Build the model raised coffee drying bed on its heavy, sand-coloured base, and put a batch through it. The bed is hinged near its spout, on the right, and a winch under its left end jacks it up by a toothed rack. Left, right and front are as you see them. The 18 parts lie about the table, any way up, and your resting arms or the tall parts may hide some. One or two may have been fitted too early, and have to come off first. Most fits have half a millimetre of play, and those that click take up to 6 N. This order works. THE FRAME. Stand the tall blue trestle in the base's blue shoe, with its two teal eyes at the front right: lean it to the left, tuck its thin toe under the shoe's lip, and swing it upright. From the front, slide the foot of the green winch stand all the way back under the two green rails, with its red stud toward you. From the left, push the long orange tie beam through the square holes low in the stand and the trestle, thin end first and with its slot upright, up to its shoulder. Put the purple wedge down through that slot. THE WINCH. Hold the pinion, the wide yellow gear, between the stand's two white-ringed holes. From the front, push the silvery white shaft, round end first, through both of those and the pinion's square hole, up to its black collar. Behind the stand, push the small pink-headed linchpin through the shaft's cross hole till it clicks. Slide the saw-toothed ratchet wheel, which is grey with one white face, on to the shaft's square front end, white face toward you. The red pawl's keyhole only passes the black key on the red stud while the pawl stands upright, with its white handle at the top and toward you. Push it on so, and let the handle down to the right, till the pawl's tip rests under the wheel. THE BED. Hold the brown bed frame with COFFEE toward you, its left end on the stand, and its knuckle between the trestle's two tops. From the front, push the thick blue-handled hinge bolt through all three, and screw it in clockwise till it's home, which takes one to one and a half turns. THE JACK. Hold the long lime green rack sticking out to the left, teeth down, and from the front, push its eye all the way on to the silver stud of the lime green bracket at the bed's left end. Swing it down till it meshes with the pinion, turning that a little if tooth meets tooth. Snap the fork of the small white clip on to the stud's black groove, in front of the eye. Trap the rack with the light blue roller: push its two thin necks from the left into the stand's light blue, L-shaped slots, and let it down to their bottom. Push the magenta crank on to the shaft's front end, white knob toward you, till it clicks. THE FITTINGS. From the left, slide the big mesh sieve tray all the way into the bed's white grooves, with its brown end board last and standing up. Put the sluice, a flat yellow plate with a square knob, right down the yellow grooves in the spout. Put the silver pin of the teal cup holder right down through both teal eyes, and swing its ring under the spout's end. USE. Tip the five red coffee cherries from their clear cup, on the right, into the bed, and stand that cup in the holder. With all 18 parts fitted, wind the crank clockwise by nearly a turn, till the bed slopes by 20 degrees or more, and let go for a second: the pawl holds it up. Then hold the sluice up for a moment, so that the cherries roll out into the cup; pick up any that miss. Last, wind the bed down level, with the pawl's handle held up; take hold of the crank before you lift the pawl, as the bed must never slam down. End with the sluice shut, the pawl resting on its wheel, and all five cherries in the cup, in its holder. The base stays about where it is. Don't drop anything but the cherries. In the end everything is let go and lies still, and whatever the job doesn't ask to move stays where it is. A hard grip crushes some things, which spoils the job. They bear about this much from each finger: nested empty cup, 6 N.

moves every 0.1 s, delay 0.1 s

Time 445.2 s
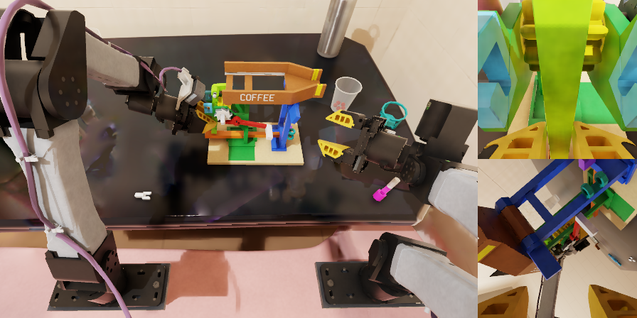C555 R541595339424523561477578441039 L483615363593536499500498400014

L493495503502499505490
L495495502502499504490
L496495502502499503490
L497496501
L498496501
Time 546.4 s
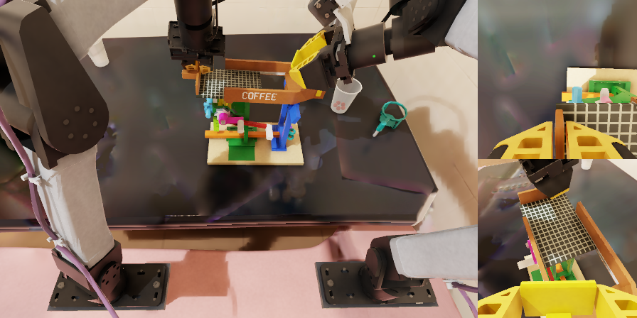C555 R523567352418549531535499594047 L477583370492595531600507503005

L516501500500502496496
L516501501500502496496
L518501501500502496496
L516501501499501496496
L512501500499501496496
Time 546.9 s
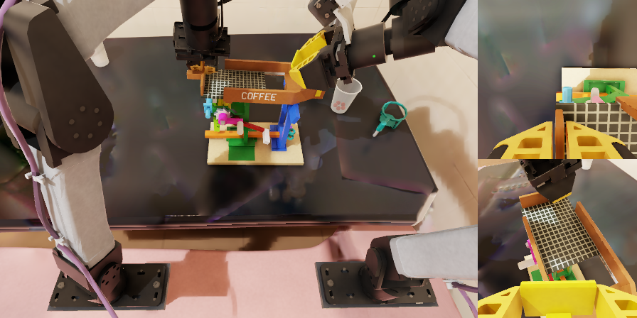C555 R523567352418549531535499594047 L480583370494595532600506501005

L512500500499501497496
L511500499500500497496
L511500499
L511499499500500497496
L511499500500501497496
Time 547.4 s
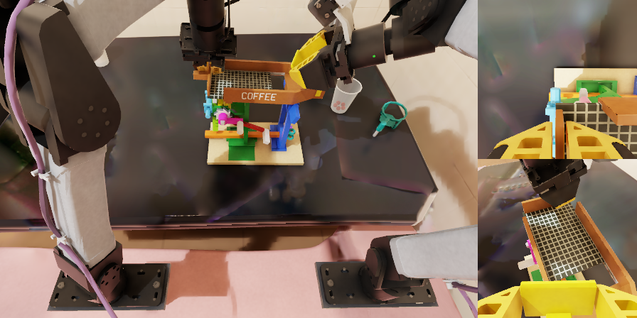C555 R523567352418549531535499594047 L483584370495595531600505501005

L510499500
L508499499
L506498500
L506498500
L506498500
L505498499
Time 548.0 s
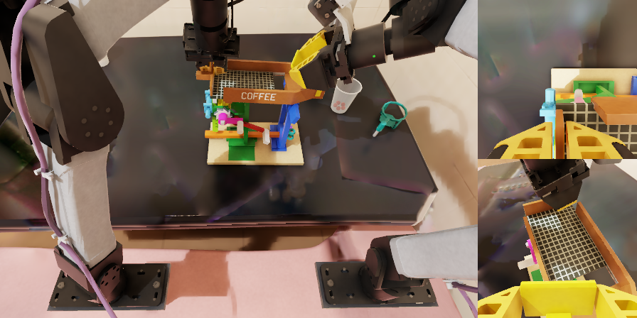C555 R523567352418549531535499594047 L484584370495595532600505500005

L505498499
L505499499
L504498499
L504498499
L504499499
L504499499
L504499499
L504499500
L503499500
L503499500
L503499500
L503499500
L503499500
L500500500500500500496
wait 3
L499500499
L498500499499500502496
L499500499
L500500499
L502500499
L504500499
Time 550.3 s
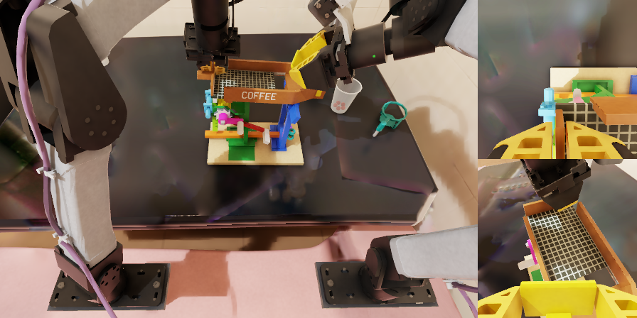C555 R523567352418549531535499594047 L484584370495595531600505500005

L506500499
L508501499
L508501499
L508501499
L508501499
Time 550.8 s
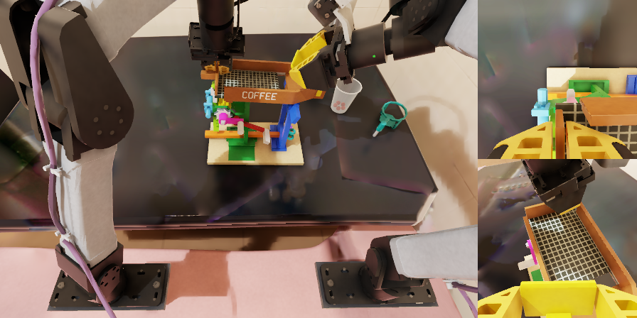C555 R523567352418549531535499594047 L487584370495595531600505500005

L507501499
L507501499
L507501499
L507500499
L506500499
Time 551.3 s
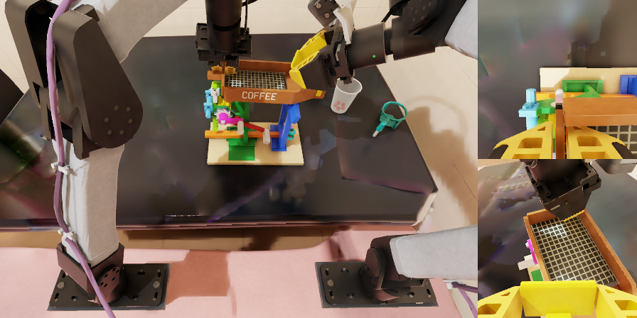C555 R523567352418549531535499594047 L490584370496595530600505500005

L504500499
hold
hold
hold
L500500500
L499500501500500500496
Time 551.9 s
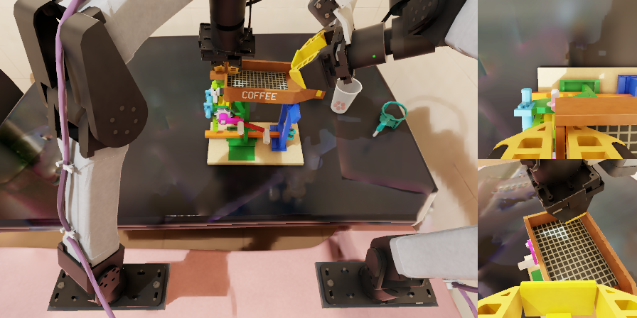C555 R523567352418549531535499594047 L491584370495595530600505501005

L499501501500500500525
L499501501500500499525
L498501501500500500518
L490502504500499504500
L489502503500500504500
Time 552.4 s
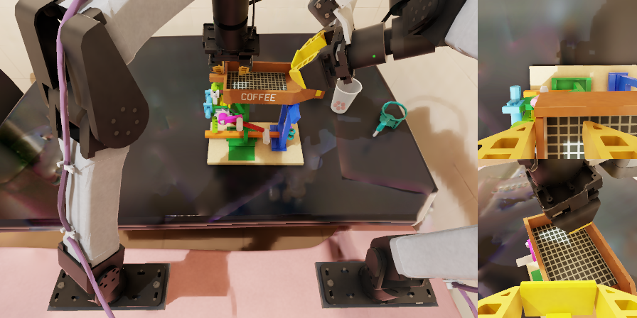C555 R523567352418549531535499594047 L494584369499595530600501500029

L489503503500500504500
L488502498498500505500
L487500494497499506500
L487492489496500506500
L487484487496500506500
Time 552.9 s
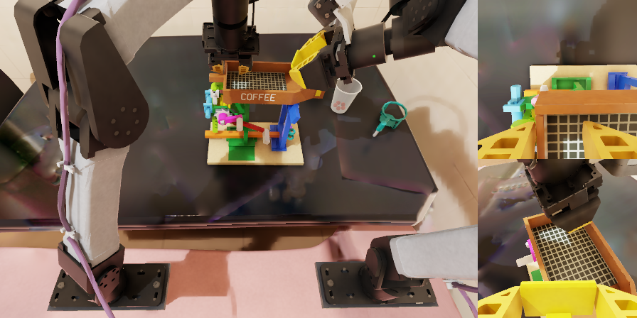C555 R523567352418549531535499594047 L493582369499595530600501500029

L491482492499500505500
L494487495499500505500
L494499496497500506500
L493507496496499507500
L490511495495499507500
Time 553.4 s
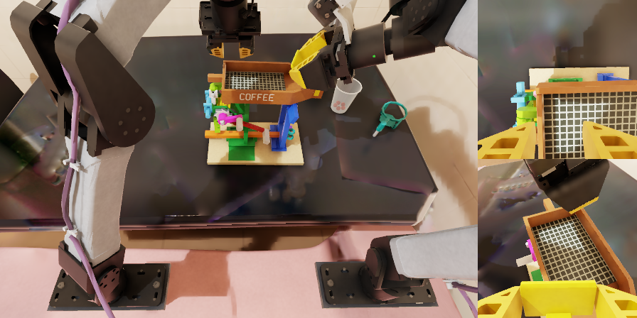C555 R523567352418549531535499594047 L494573369502594534600498499029

L490510495496499507500
L491509496497499506500
L491509496497499506500
L492509497497499506500
L493507498498499505500
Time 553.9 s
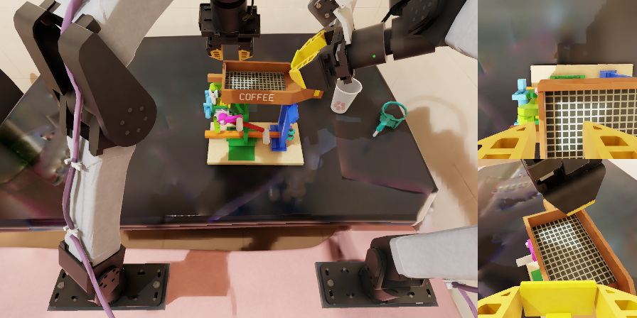C555 R523567352418549531535499594047 L494574368500595531600500499029

L494505499499499504500
L496504501500499503500
L497502501
L499500501
hold
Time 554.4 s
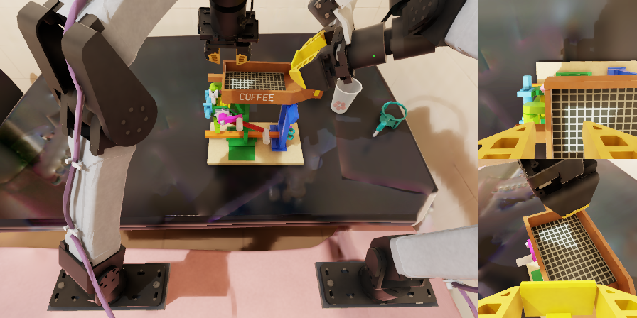C555 R523567352418549531535499594047 L492576367497595530600504500029

L500498501
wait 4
R500499498498500500490 L503498499499505498500
R500499495496500499490 L506497497498510497500
R500487497495501500490 L510491496497520493500
R500474501495502501490 L514485495496529489500
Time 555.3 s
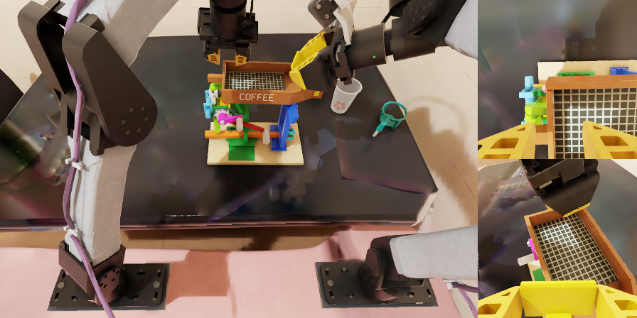C555 R523567350419550530535502593047 L492576367497596529600505495029

R500464508495506505490 L514473496500536484509
R499466511491509508490 L512462498503540481509
R499473512485512512490 L509457498507539480505
R498474514482513515490 L511447498512539479500
R497473517479515519490 L511449495514536480500
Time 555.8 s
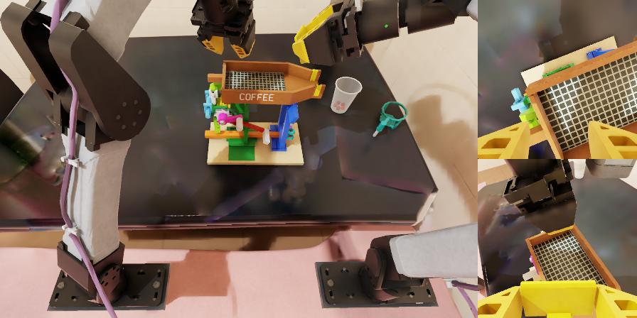C555 R522555353418546535545512589047 L494570368522594524590490457037

R496468520478517523490 L511447494516534481500
R496463524475519529490 L511448493518533481500
R496458525472520534490 L512445494521533481500
R497456524469519538490 L512442494524533480500
R498456523466517542490 L512440495527534480500
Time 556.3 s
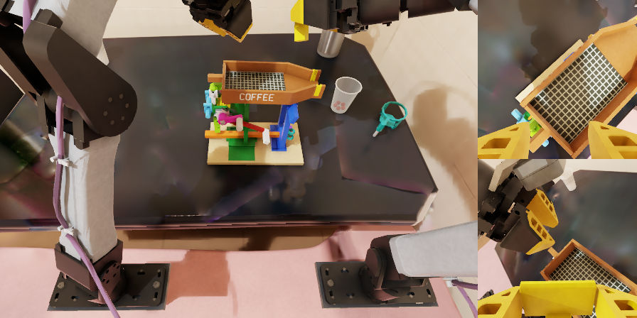C555 R521546360416534542554555564047 L496561368543587524568486428037

R499462518464514542490 L512440497530534480500
R498467513464511542490 L512441497532535480500
R497469507466508540490 L511442496535535481500
R496468503469506538490 L511442496537535481500
R495469497475503535490 L510440495541536481500
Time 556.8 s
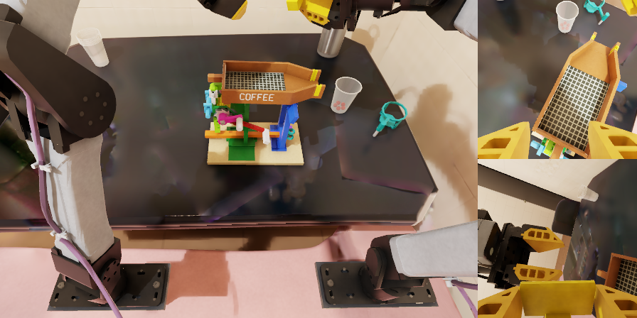C555 R521541366413516547525596515047 L497550369564572526538499408037

R493471493480502533490 L509437495546537480500
R488488488485500526490 L507440493549536481500
R483503484489498520490 L505442490552536481500
R483508484494498513490 L503443488557536482500
R488507487497499508490 L502444486562536482500
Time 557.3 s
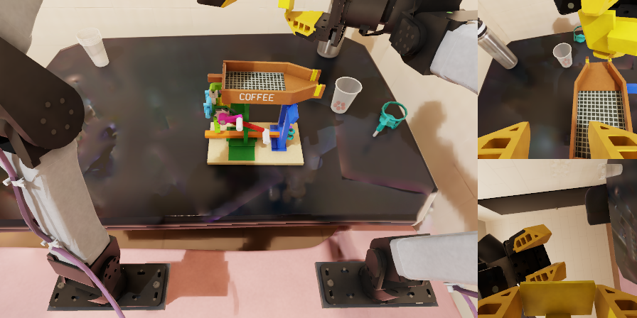C555 R516546362410504544497599484047 L497541370582551525506536407037

R495494493503501505490 L498453480566535482500
R499487497506502503490 L495461474569535483500
R501484499508503502490 L494471468567532484500
R501486500507503502490 L494476466565529485500
R501487500507503502490 L499483465556524487500
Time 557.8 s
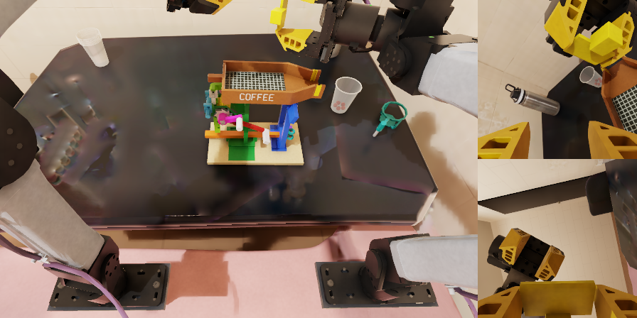C555 R515548360409503542494598481047 L495542365595526518489582444037

R501488501507503501490 L502485466549520489500
R500490500506502501490 L508484472539515490500
R500492500504501501490 L513483476531511492500
R500496501 L523480479523510493500
L530479479517509493500
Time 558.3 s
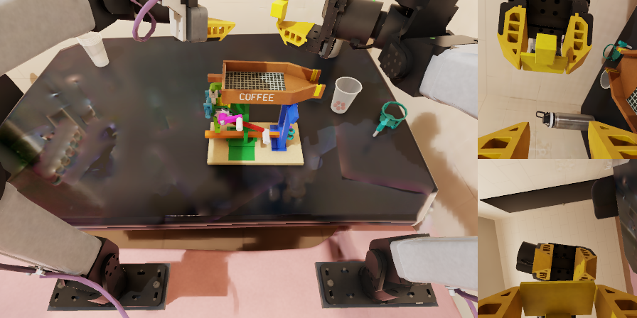C555 R515544360410499544493599487047 L498548359598514512489596475037

L527479481513508494500
R500502501 L520483484509505495500
R500502501 L509483489507503496500
R500502500 L502485492506502497500
R500502500 L499485493506502497500
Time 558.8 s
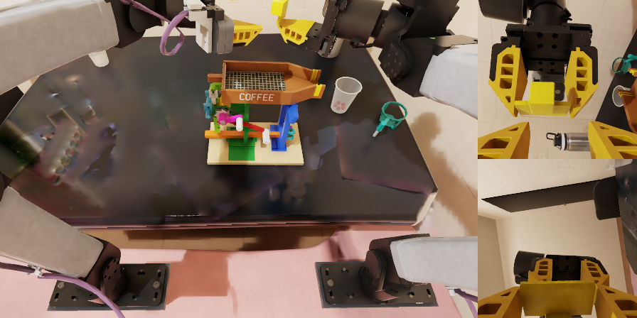C555 R515544360410499544492599487047 L507546355599511507490598481037

R500502500 L498486493506502497500
R500502500 L498486493506502497500
R500502500 L498486493506502497500
R500502500 L498488493505502498500
R500502500 L498489493504502498500
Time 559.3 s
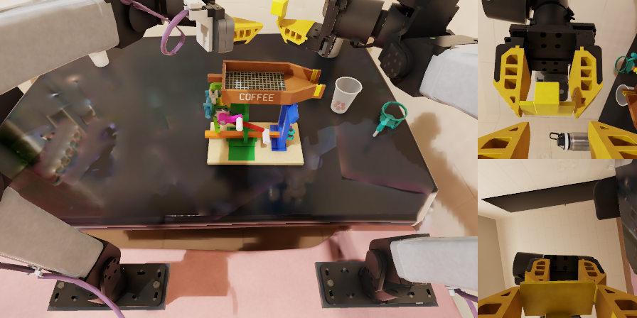C555 R515544360410499544492599487047 L507545355599510507491598484037

R500502500 L499492494502502499500
R500502500 L499495495
R500502500 L500499497
hold
hold
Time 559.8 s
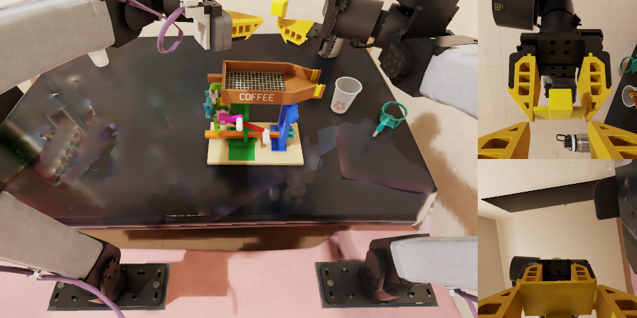C555 R515544360410499544492599487047 L507543354599509506492599487037

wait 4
L502500502500499500500
L505500504501498500500
L510500503
L516501503502498500500
L519501503
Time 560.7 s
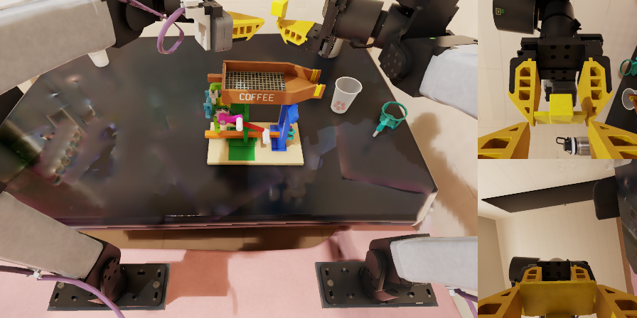C555 R515544360410499544492599487047 L509543352600508504492599487037

L519502505502498500500
L513503508501497500500
L508503511501496500500
L505503513501496500500
L504504513500496501500
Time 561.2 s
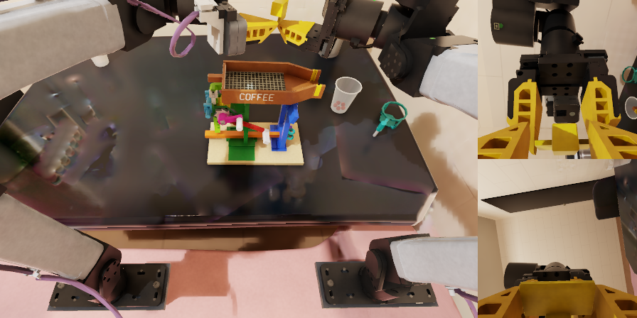C555 R515544360410499544492599487047 L512542350600508503492599488037

L504504512500496501500
L504504512500496501500
L504504510500497500500
L503503507
L502500504
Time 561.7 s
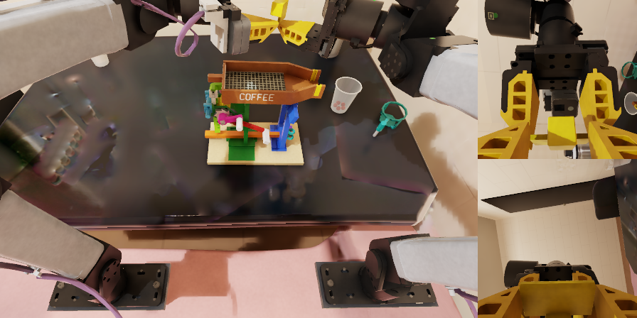C555 R515544360410499544492599487047 L513544353599509505492599487037

L501498501
hold
hold
hold
hold
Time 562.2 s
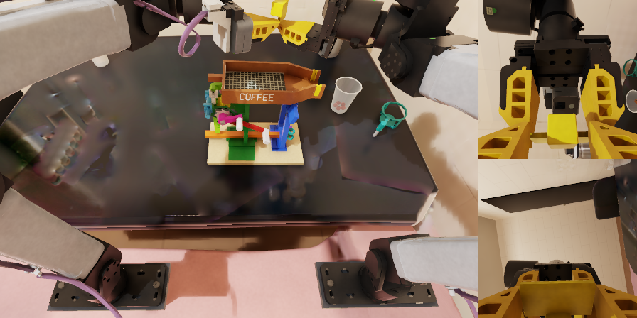C555 R515544360410499544492599487047 L513543354599509506492599488037

hold
L500501499
L501502499499500501500
L500502499499500501463
L500502500499500501463
L500501500500499500483
L500501500500499500483
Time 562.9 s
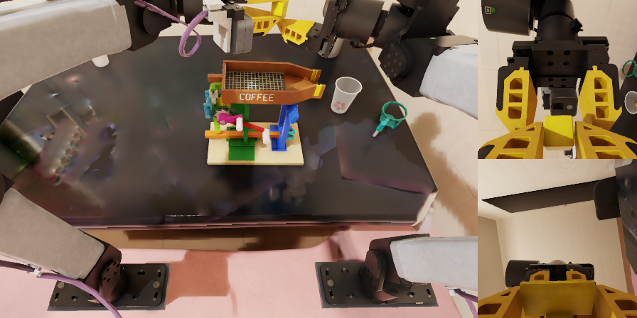C555 R515544360411499545492599487047 L513544353599509506492599487018

L500501500500499500483
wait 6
R500501501500500499514
R500501501500500499514
R500500501500500500513
R500498501 L498501499
R500497501 L497501499
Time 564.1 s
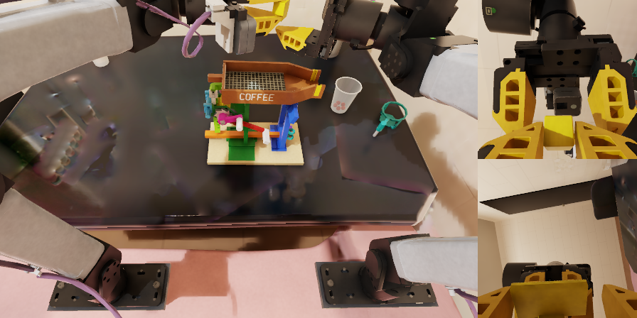C555 R515545360411500545493599485060 L514544354599509507492599487018

R500496501 L497500499
R501497498 L498499499
R503496495502498500500 L498499499
R507497491502497500500 L498499498
R511497486501496500500 L498499498
R520497484502497500500 L499499498
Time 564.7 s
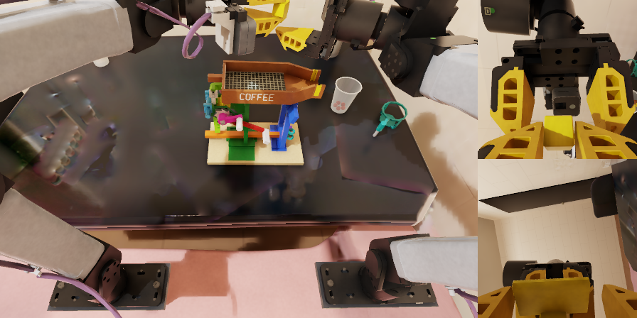C555 R516546360410501543493598484060 L514544354599509507492599487018

R527495480 L499499498
R525493481503500500500 L499498498
R520493484503501500500 L499498498
R510494487
R505497491
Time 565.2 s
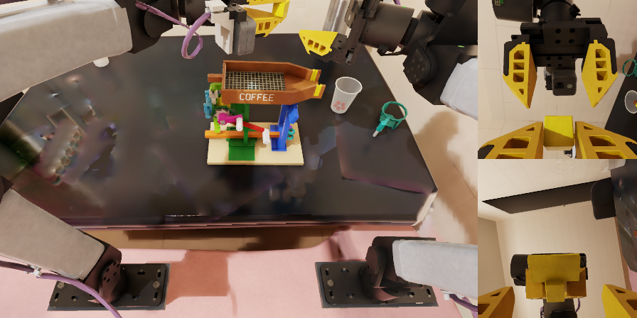C555 R525545356411499545493599486060 L514544353599509507492599487018

R502498493
R501497493
R502497494
R502497494
R501497494
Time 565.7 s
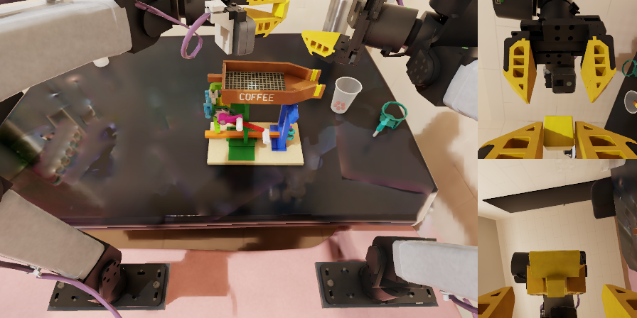C555 R525545356411499545493599487060 L514544353599509507492599487018

R500498496
R500499498
hold
hold
hold
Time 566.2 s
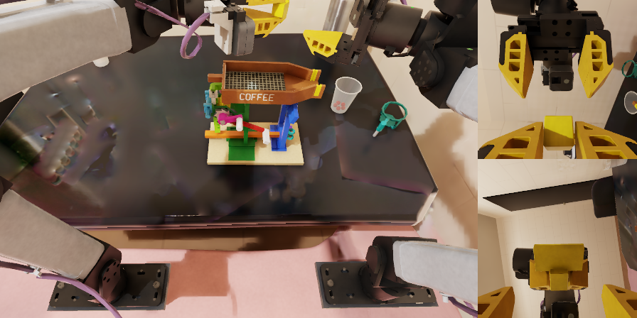C555 R525544354410499544493599488060 L514544353599509506492599487018

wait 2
R502501498498499501500
R503502494497497501500
R511505496492499500500
R517507498488500500500
R526514507480504500500
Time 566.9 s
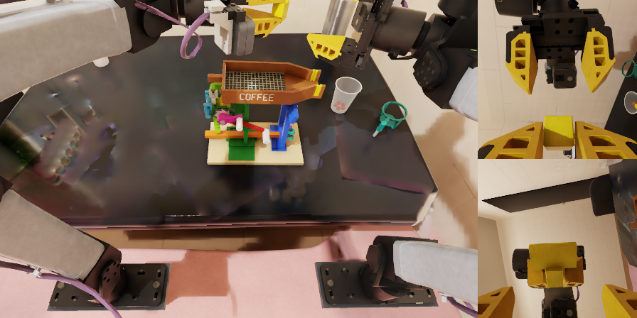C555 R529547354411502545492597479060 L514544353599509506492599487018

R531517514475505501500
R537525521468507502500
R542537524460508504500
R545541518456508508500 L500501500497500501490
R545539511455508510500 L500501500494500502490
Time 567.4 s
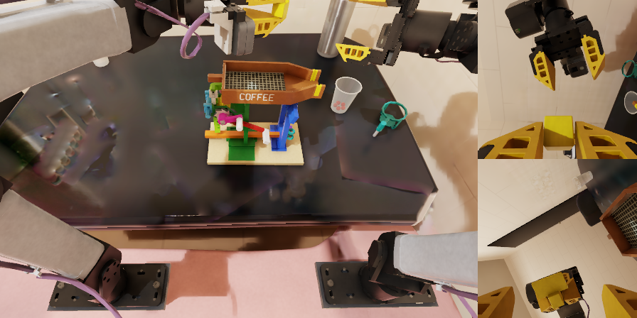C555 R547556364417519553483582445060 L514544353599509506492599486018

R542531503460507512500 L503497505484497504490
R538523499464506514500 L507490509475495505490
R531516496471505513500 L516498517461491507490
R525510496477504512500 L524517525448488511490
R517505497484503510500 L533541528436485515490
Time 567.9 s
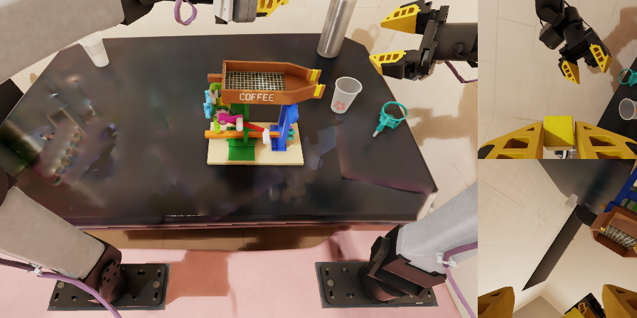C555 R565566367421531553466550420060 L516536355599513507490592463018

R512502500490502507500 L538553527430483518490
R505500500494500505500 L538558521431481521490
R501500501496499504500 L536558515433479522490
R499500501497499503500 L532556510441480521490
R500500502498499503500 L529555506448481520490
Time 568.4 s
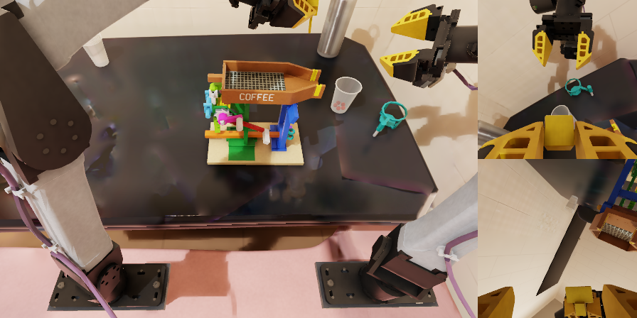C555 R568566366421532553462543418060 L531550363593537504488540409018

R500500502498499503500 L525551504460484517490
R500500502498499503500 L522547502469487515490
R500500502499499503500 L517539503480490511490
L515531505488493507490
R499497500 L509531504491495505490
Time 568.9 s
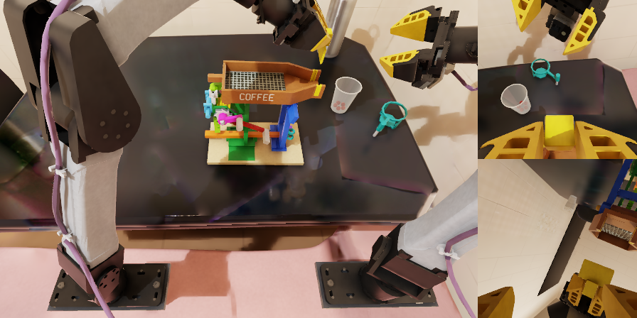C555 R568567367421532552462540417060 L537561363587550500497505400018

R499497500 L506535502492497505490
R499497500 L506534501494498505490
L506526502496498504490
L508516504
L508514504
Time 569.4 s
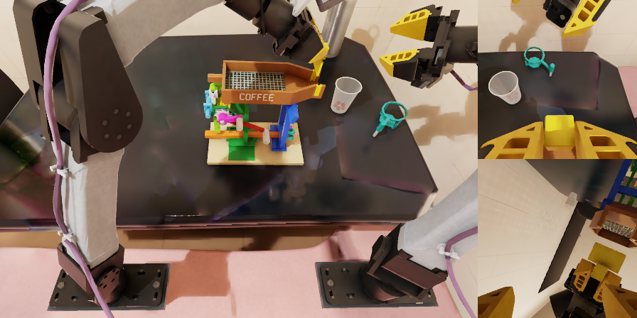C555 R568566367420531552462540417060 L537567362585553499499499400018

L508513504
L508514503
L507513503
L505513503
L503511503
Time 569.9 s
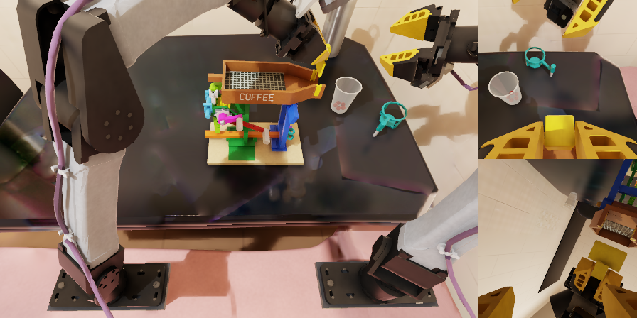C555 R568566367420531552462540417060 L539568363584554499500499400018

L501506502
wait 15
L500499500
L500500499
L501501499
L501502500
L502503500
L502504500499501500490
L502504500
L502504500
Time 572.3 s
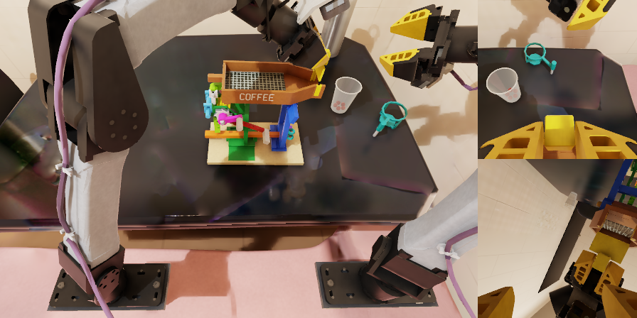C555 R568566367420531552462540417060 L539571363584555499500498400018

L501503500
hold
hold
hold
hold
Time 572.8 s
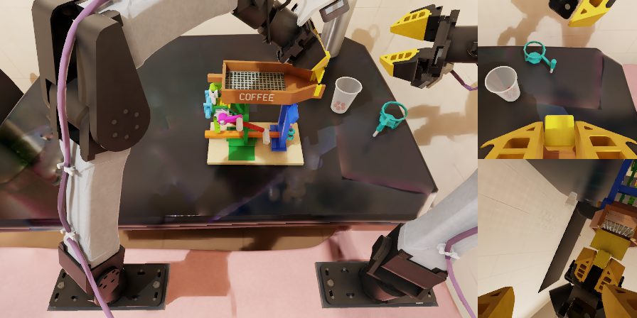C555 R568566367420531552462540417060 L539572363584555499500497400018

L501498499
L501498499
L500499498
hold
hold
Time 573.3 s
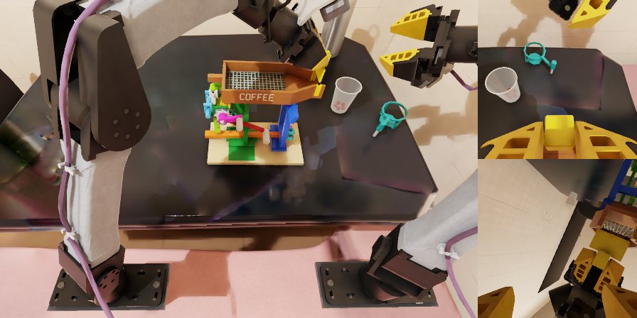C555 R568566367420531552462540417060 L539571363584554499500498400018

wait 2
L499502500
L499504500
L499505500
L498507500499500501490
L498508500
L498507501
L498506501
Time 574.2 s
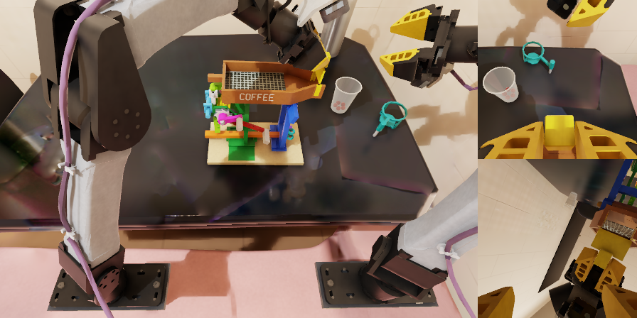C555 R568566367420531552462541417060 L539572363584555498500496400018

L498504501
L498504501
L498504501
L499503501
L498501501
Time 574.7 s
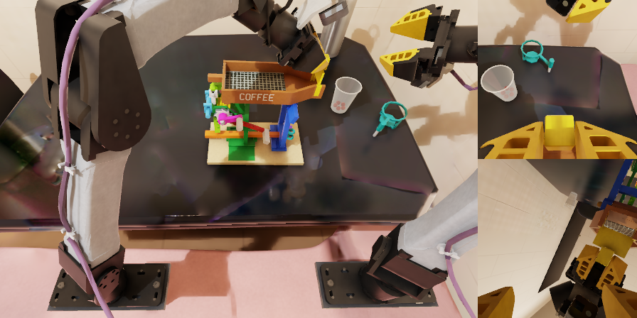C555 R568566367420531552462541417060 L539573363584555497499496400018

L498500501
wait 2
L500499501501499500490
L501499502502499499490
L501501502
L500501502
L500499502503499499490
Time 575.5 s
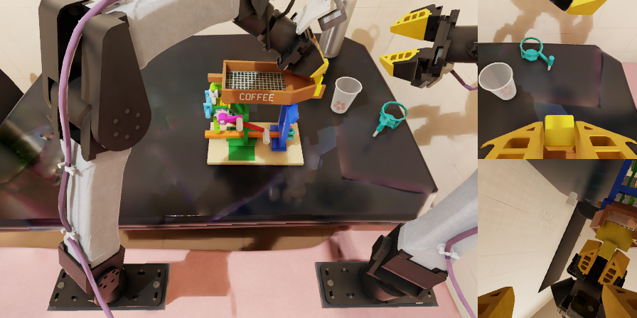C555 R568566367420531552462541417060 L540576363583555497499496400018

L499499502503499498490
L499498502504499498490
L498499501504499499490
L497498500503499500490
L496499499
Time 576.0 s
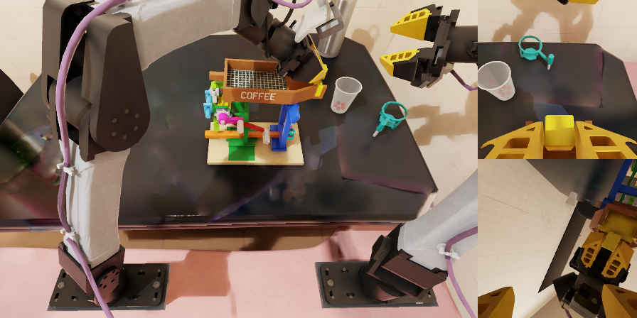C555 R568566367420531552462541417060 L540579363584554497498497400018

L496499499
L497499499
L497499500
L497499500
L496499500
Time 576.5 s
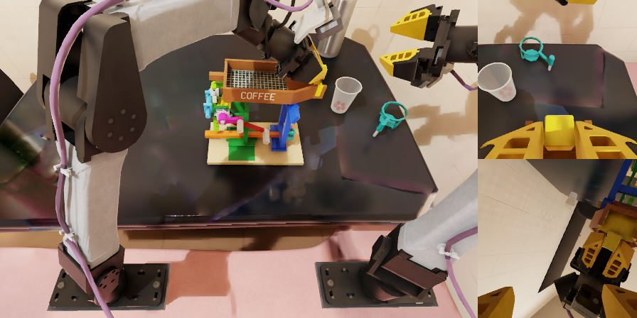C555 R568566367420531552462541417060 L540579363585553497498498400018

L497499500
L497499500
L497499500
L497499500
L497499500
L498499500
